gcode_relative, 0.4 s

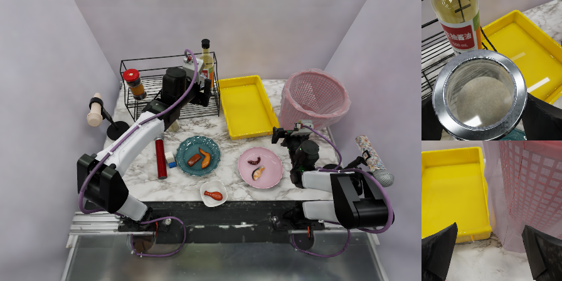R 358 -285 128, 100 3 -3, 3 -100 -1, 88. L 438 80 284, 85 -44 -31, -46 -89 1, 83. Camera -113 44 852, 49 -1 -87, -1 -100 0

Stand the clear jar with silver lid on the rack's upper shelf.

T2 G91 G1 X25.2 Y23.0 Z-1.2 A0.0 B0.4 C3.3 S42.1
